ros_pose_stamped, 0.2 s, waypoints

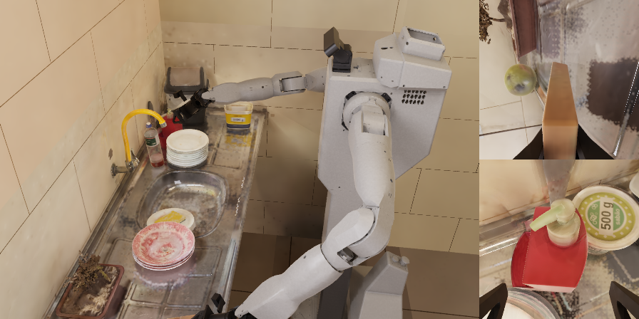R 798 -385 167, 65 -28 -70, -39 -92 1, 89. L 517 705 59, 92 -4 -40, -40 1 -92, 18. Base. Head 0 44. Camera 230 1597 1315, 11 -82 -56, -99 -14 0
right_pose: {position: {x: 0.7977, y: -0.3853, z: 0.1674}, orientation: {x: 0.904, y: -0.184, z: 0.377, w: 0.080}}
right_gripper: {position: 0.0886}
left_pose: {position: {x: 0.5173, y: 0.7052, z: 0.0587}, orientation: {x: -0.581, y: 0.602, z: -0.396, w: 0.378}}
left_gripper: {position: 0.0183}
base: {forward: 0.0000, left: 0.0000, turn_left: 0.000}
head: {pan: 0.000, tilt: 0.772}

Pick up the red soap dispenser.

right_pose: {position: {x: 0.7977, y: -0.3851, z: 0.1674}, orientation: {x: 0.904, y: -0.184, z: 0.377, w: 0.080}}
right_gripper: {position: 0.0897}
left_pose: {position: {x: 0.5173, y: 0.7038, z: 0.0513}, orientation: {x: -0.582, y: 0.601, z: -0.397, w: 0.377}}
left_gripper: {position: 0.0000}
base: {forward: 0.0000, left: 0.0000, turn_left: 0.001}
